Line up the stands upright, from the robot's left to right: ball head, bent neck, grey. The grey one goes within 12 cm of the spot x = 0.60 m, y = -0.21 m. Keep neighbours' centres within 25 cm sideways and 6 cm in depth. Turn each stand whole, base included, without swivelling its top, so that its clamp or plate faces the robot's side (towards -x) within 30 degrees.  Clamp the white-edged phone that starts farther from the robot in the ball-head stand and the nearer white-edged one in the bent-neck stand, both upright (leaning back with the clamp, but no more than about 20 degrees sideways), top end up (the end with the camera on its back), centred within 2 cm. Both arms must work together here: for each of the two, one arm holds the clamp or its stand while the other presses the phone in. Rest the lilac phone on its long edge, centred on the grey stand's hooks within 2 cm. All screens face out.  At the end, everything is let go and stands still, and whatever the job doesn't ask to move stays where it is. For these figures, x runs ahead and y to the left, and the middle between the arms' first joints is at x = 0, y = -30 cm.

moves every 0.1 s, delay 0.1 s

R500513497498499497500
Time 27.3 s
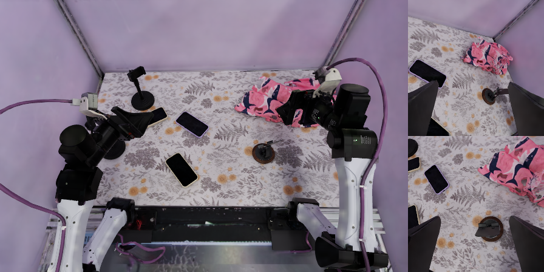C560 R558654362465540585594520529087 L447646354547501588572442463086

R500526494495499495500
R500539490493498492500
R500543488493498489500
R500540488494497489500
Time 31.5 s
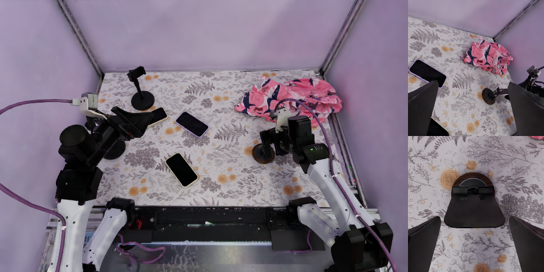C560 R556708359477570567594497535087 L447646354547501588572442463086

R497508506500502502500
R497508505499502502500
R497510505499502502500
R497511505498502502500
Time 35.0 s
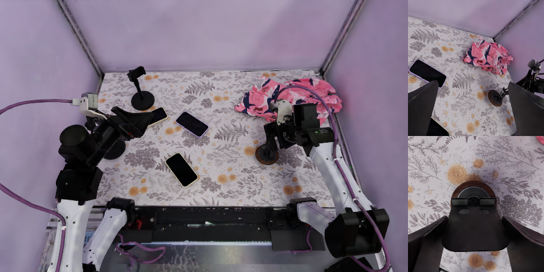C560 R556703360466576556587503549068 L447646354547501588572442463086

R490471513511464502490
R489471512511463502490
R490472511511463503490
R489473509511463503490
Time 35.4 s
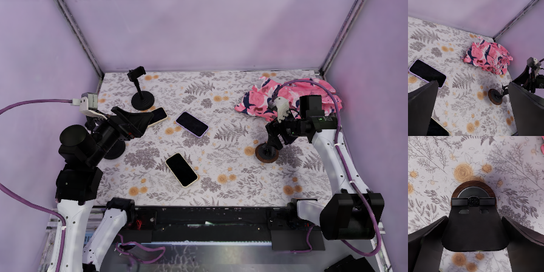C560 R555701362452576544571504570068 L447646354547501588572442463086

R490474507511464504490
R490478506510466504490
R490481505510468505490
R490488504509473505490
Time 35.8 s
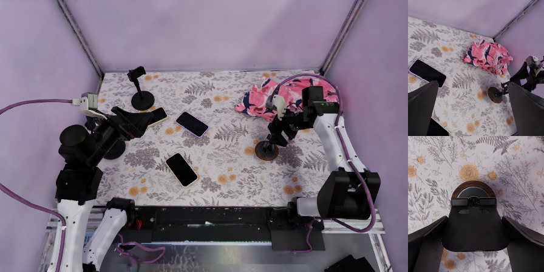C560 R554701364441575529548504588068 L447646354547501588572442463086

R491493503509477505490
R492499503509483505490
R493502504508488506490
R493502504507492506490
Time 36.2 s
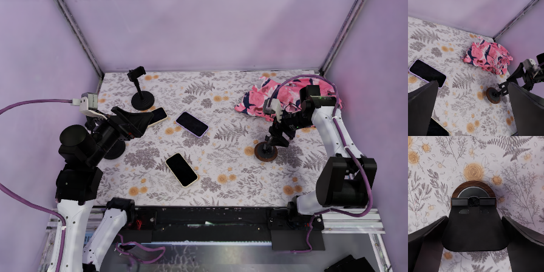C560 R554704364436575519532502595068 L447646354547501588572442463086

R493504505506494506490
R493502507507496506490
R493500508507496506490
R493499508507496506490
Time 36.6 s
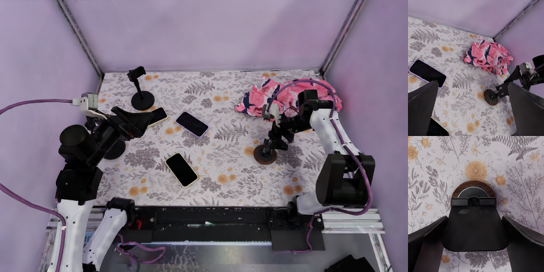C560 R554709364436575517529503596068 L447646354547501588572442463086

R493496508507496506490
R494498508506497506490
R495500506505497505490
R496502505505497504490
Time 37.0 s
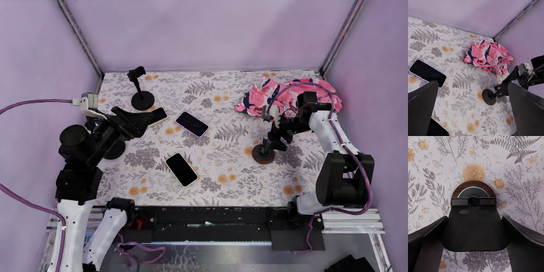C560 R553711364434573519529501596068 L447646354547501588572442463086

R497502504504497503490
R498501503503497502490
R499500503503497501490
R500500503503497501490
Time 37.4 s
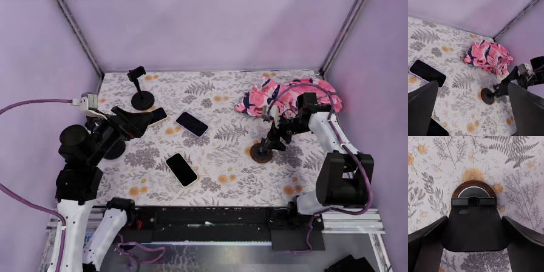C560 R552711365432571520528500596068 L447646354547501588572442463086

R500500503502498501490
R500500503502498501490
R500500502502497501490
R500500503502498501490
R500500502
hold
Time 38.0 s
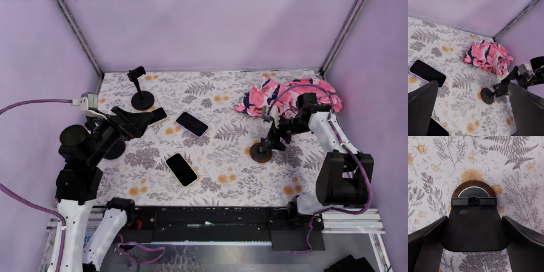C560 R552711365431570520527499596068 L447646354547501588572442463086

hold
hold
R500499501501500500520 L511506502502504501500
R500500501501500500520 L521512503503508502500
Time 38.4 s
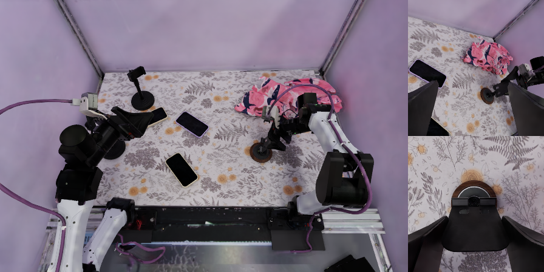C560 R552711365431570520526499596068 L447646354547501588572442463086

R500500501501500500518 L532519506506513504500
R500498500 L536519508508513505500
R500496499 L526510509510509504500
R502494498 L528506509511510504500
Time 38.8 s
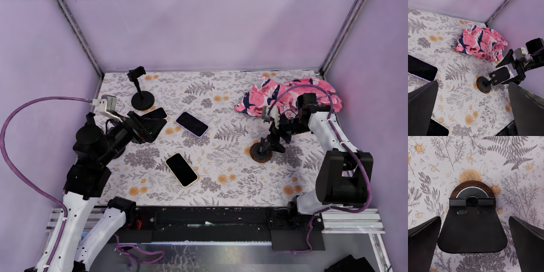C560 R552712366431570520526498597086 L457654354560504580568444453086

R504492498 L528505510513510503500
R505490497 L534508509514513503500
R506486496 L540513508514515504500
R507482496 L540511508514516504500
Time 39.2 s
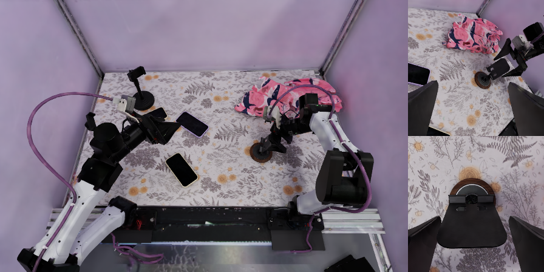C560 R553712366431570520527499596086 L467661357568503573564449442086

R508478497 L540507505515517503500
R509476497 L541505504516518502500
R509475495 L542507502516518502500
R508476495 L538503500516517501500
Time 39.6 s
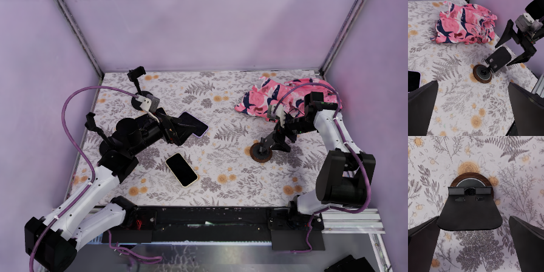C560 R557709365432570521527498596086 L479670361579504561557456431086

R508476494 L538503500516518501500
R507476493 L538504500516518501500
R507476493 L540507500515519501500
R508477492 L542507499515520501500
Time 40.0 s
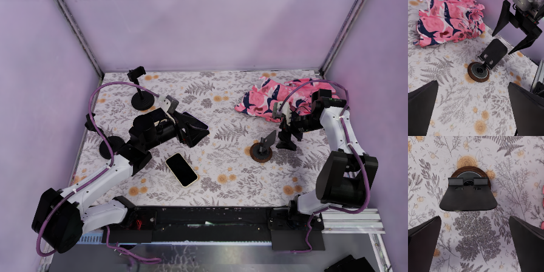C560 R561705365433571522528497596086 L491677362587504548546463419086

R509478492499500501500 L542504500516520500500
R510480491 L543498501517520499500
R510483492499502502500 L544493501518521499500
R511486492499502502500 L544492501518521498500
